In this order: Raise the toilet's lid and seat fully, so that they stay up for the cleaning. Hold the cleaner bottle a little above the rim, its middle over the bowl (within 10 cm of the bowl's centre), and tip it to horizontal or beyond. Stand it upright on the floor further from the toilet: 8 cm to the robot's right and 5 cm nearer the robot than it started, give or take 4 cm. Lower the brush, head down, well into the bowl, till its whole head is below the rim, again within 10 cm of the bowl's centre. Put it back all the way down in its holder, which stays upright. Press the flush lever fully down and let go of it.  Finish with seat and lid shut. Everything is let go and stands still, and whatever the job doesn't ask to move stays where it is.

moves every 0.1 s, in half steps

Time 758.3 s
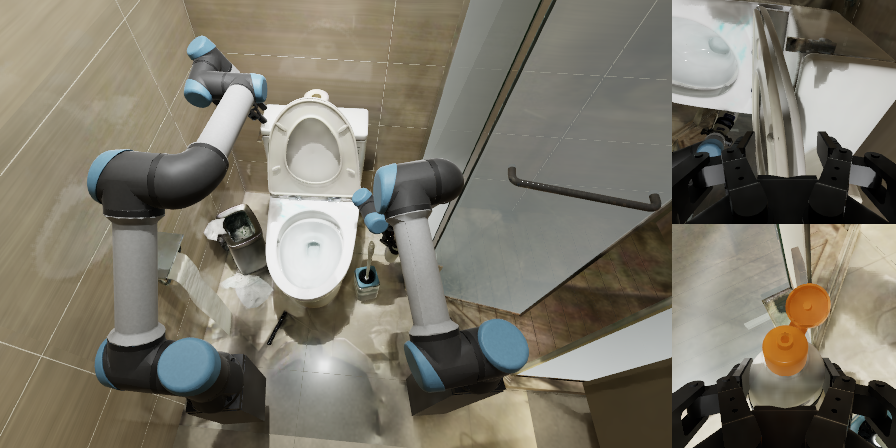C557 R572820440561578486457517411057 L441709500546588511489494599056

R469358516532464504490
R465350514534462504490
R463344512536460504490
R457330511540456504490
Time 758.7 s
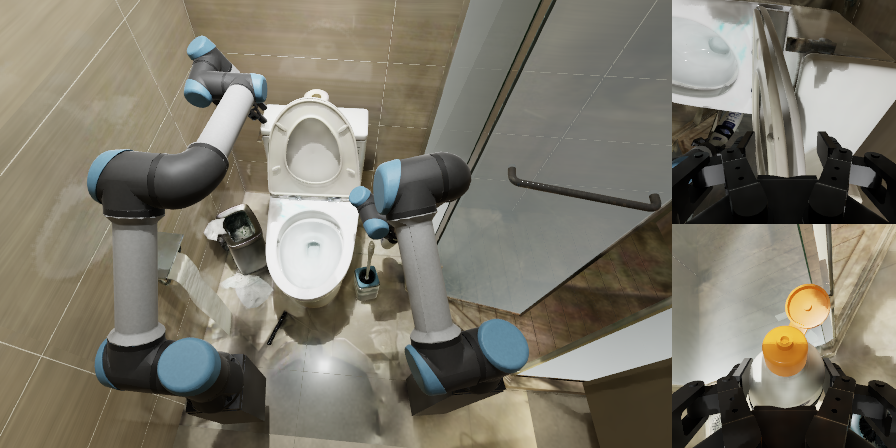C557 R568803442560580507472529409057 L441709500546588511489494599056

R463362508532464504490
R459356508534462504490
R454354505536460504490
R448344505540454506490
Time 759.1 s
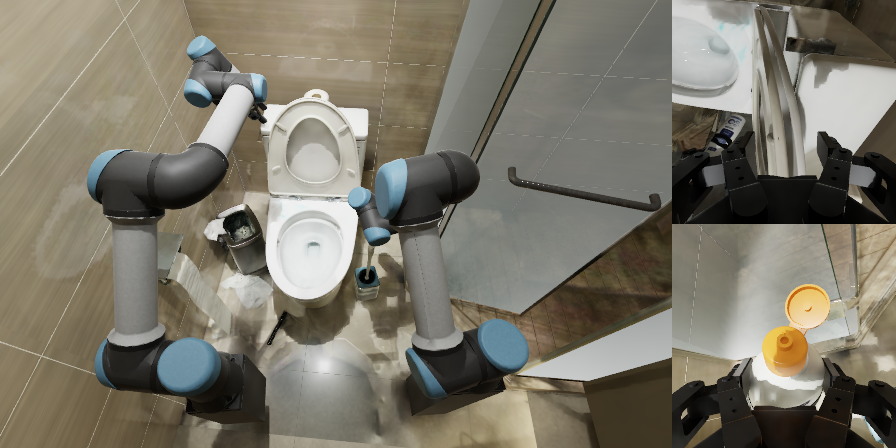C557 R564786443555579527486541410057 L441709500546588511489494599056

R434346502544450507490
R424350499544448509490
R426382499538454508490
R430414498530462508490
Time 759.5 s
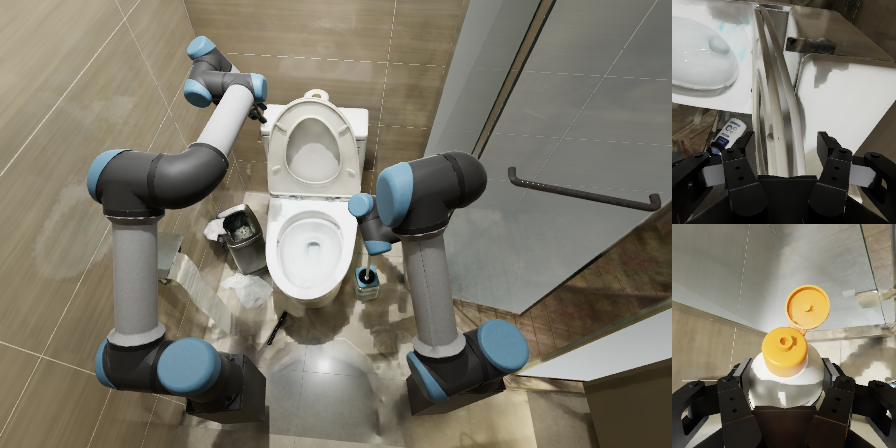C557 R556770443545574550502555417057 L441709500546588511489494599056

R436440498524468505490
R442458498520472505490
R444466501518476505490
R452474499514480505490
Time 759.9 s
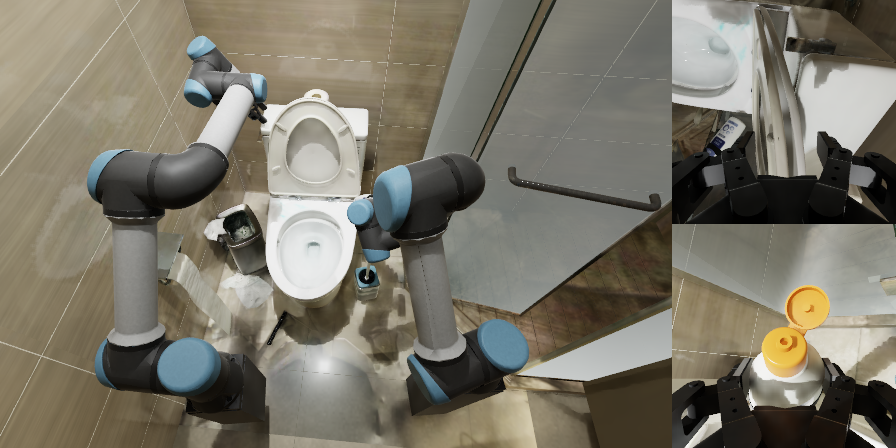C557 R549765444537570561511563423057 L441709500546588511489494599056

R452484499512480505490
R452492497512480507490
R448498497512480507490
R446502497512480507490
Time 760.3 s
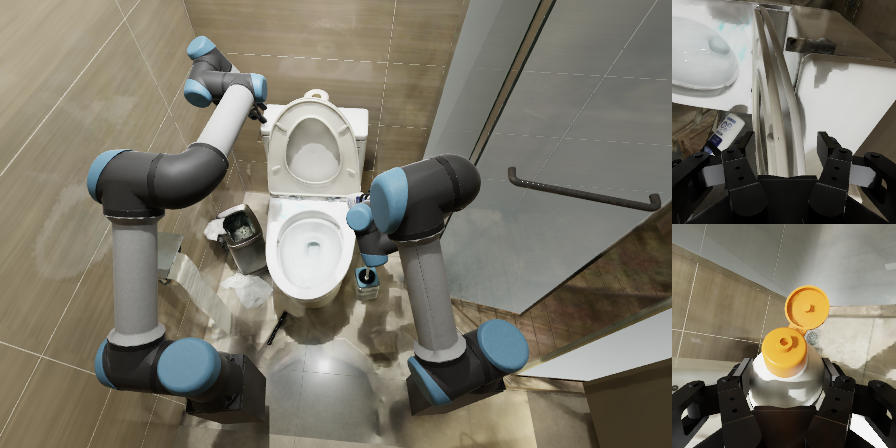C557 R544764444531567567515566427057 L441709500546588511489494599056

R446502497512480507490
R444504497510480505490
R456502497508484504490
R456504497508484504490
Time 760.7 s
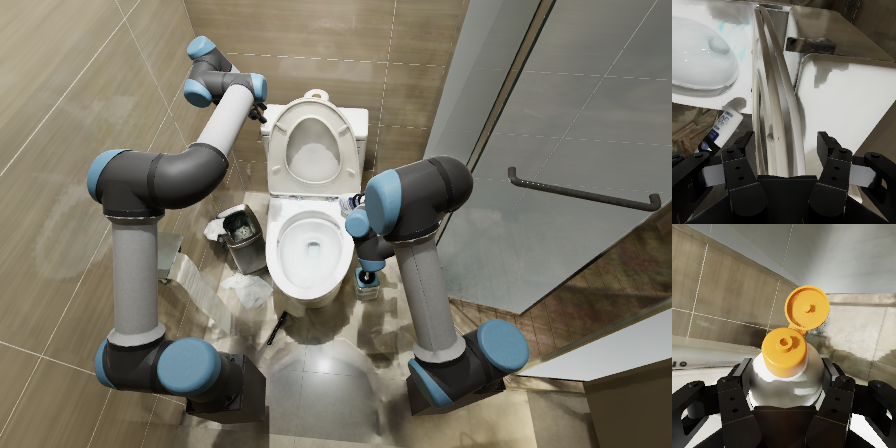C557 R538764443524565572519570431057 L441709500546588511489494599056

R456506497508484504490
R452508499510482507490
R448510499510482507490
R446510499512480507490
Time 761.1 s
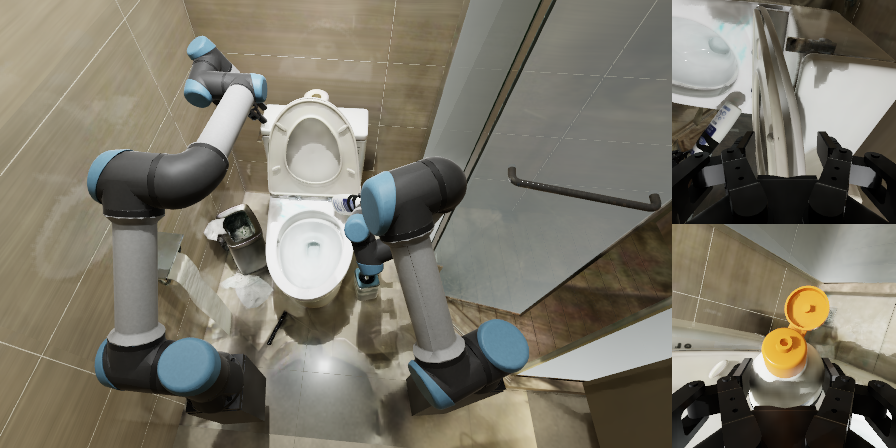C557 R533766443518563576522572434057 L441709500546588511489494599056

R446510499512480507490
R452510499510482507490
R452510499510482507490
R452512497509484509490
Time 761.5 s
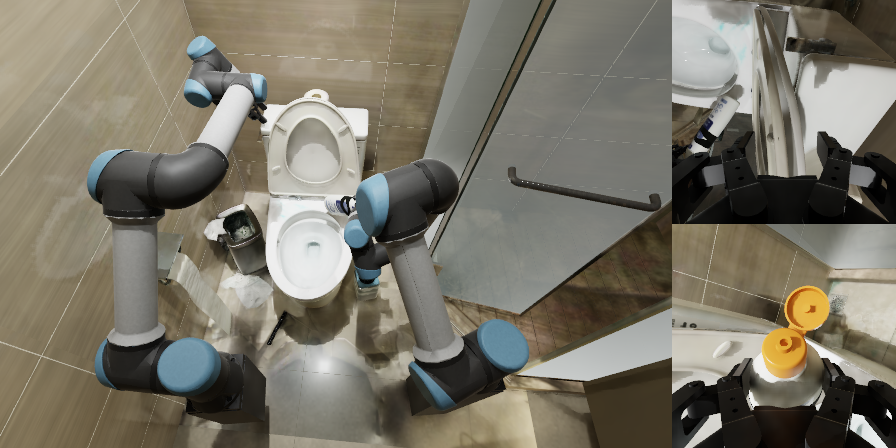C557 R528767443511560579525575439057 L441709500546588511489494599056

R450512497511484509490
R448514497511482509490
R446514497513482509490
R446514497513482509490
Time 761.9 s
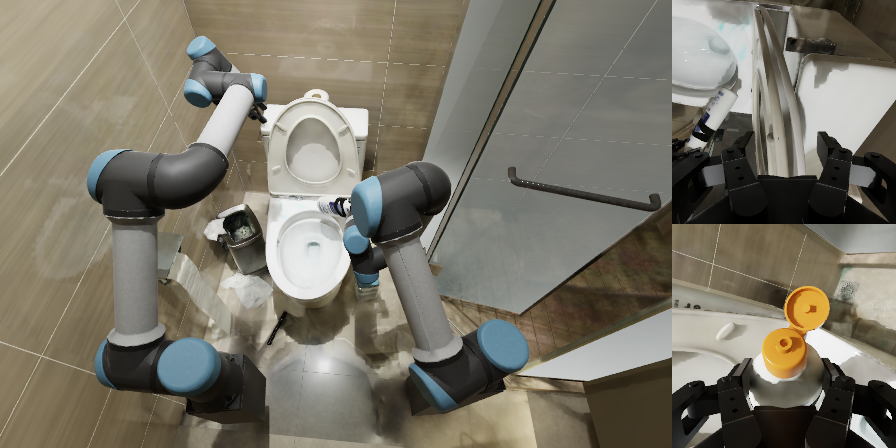C557 R523770443504557582527579444057 L441709500546588511489494599056

R452512497511484509490
R454512497511484509490
R454514495511484511490
R452516495513484513490
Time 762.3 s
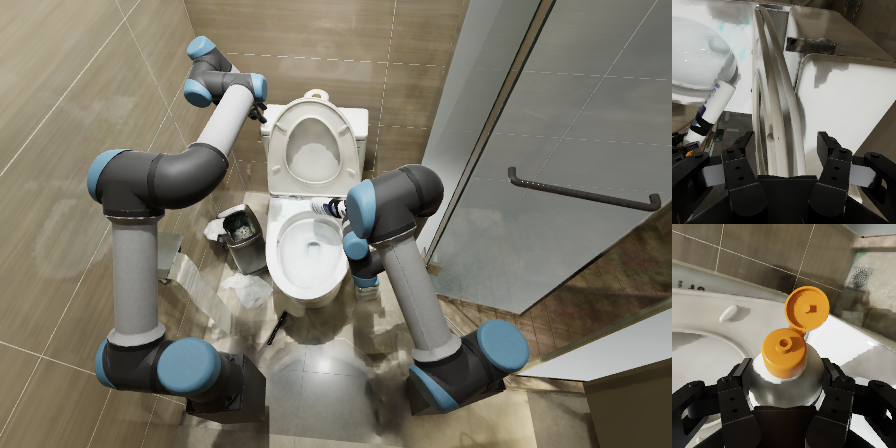C557 R518772443497553585527582450057 L441709500546588511489494599056

R450518495513484513490
R450518493515484513490
R454516493513484513490
R454516493515484515490
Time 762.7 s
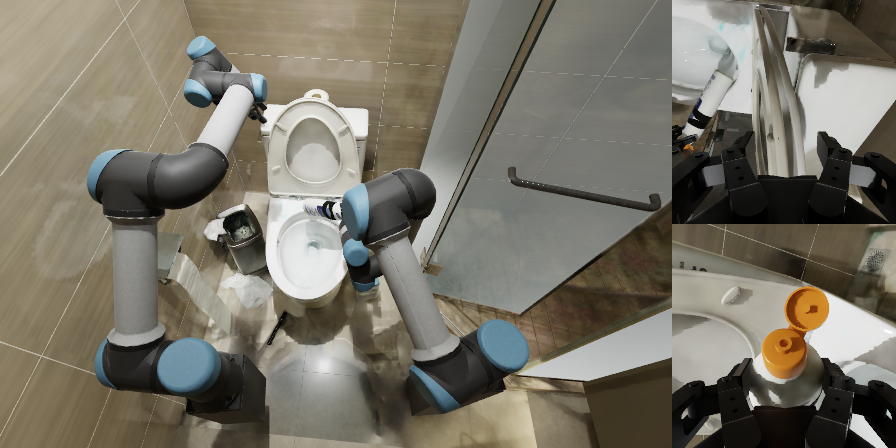C557 R513774442490548587526586456057 L441709500546588511489494599056

R454518491517484515490
R452518491519484517490
R452520491519484519490
R458516491517484517490
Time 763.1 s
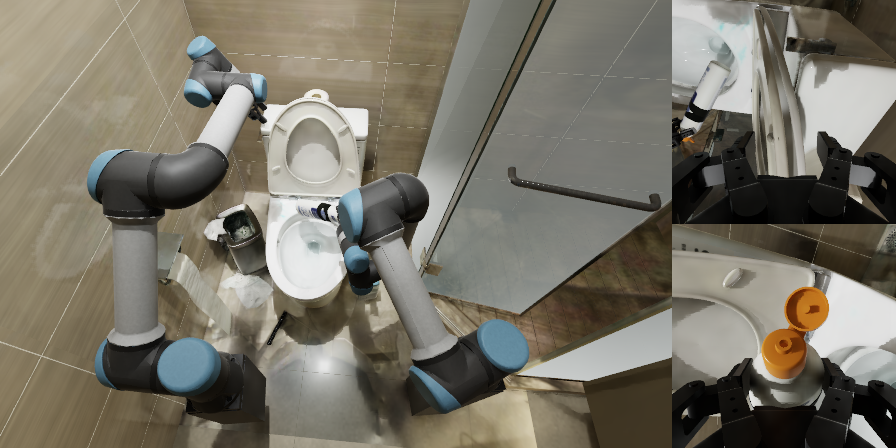C557 R508777441482541589523590463057 L441709500546588511489494599056

R459518487519484519490
R461518486519484521490
R459520483521484523490
R463520484521484523490
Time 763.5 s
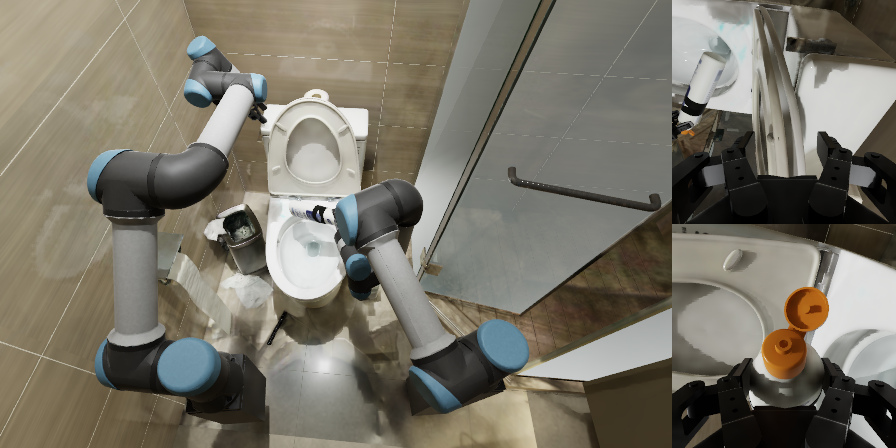C557 R503780440473532591518594472057 L441709500546588511489494599056

R463520480523486523490
R463518478522486525490
R464518474524486526490
R464516474522486525490
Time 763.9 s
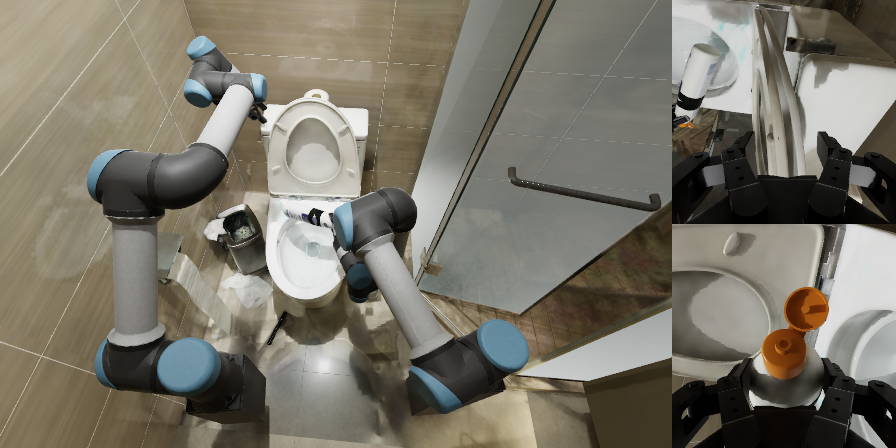C557 R500783438466521592510598481057 L441709500546588511489494599056

R464516472521486523490
R464514470521488523490
R464510470519488521490
R466508470517490519490
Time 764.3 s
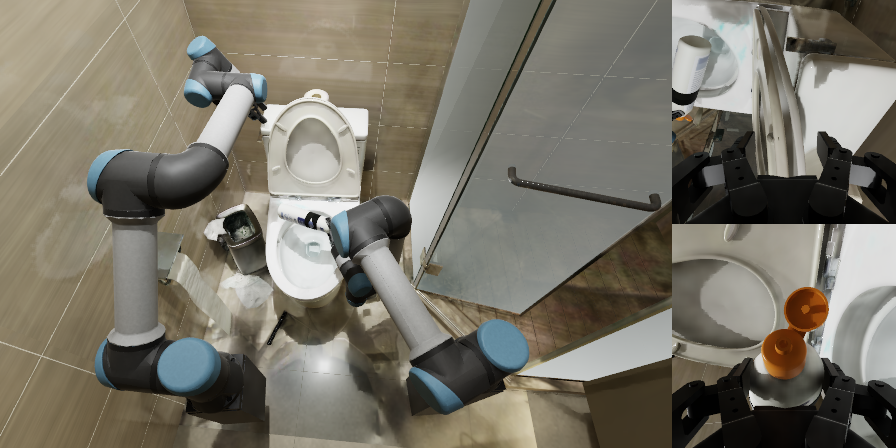C557 R496785435460510591501599490057 L441709500546588511489494599056

R468506470515490519490
R472506472515492517490
R474504474513492515490
R475502476511494513490
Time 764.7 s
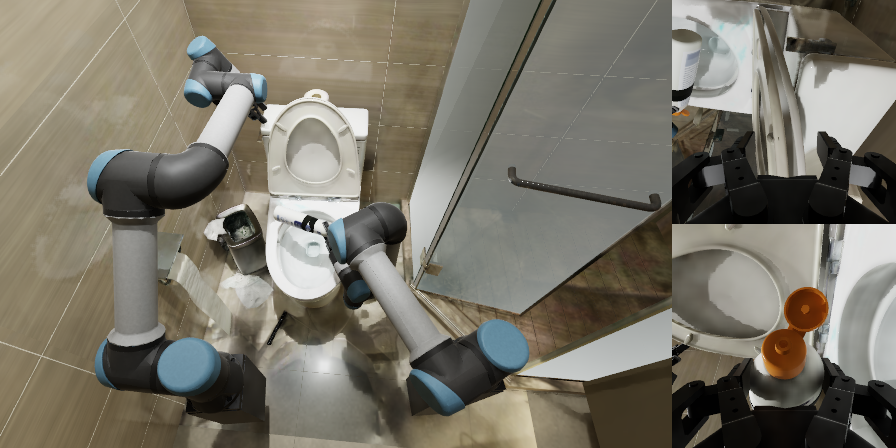C557 R493786432457502590495600495057 L441709500546588511489494599056

R477502479509494511490
R479500481509494511490
R481500481507496510490
R481498483507496508490
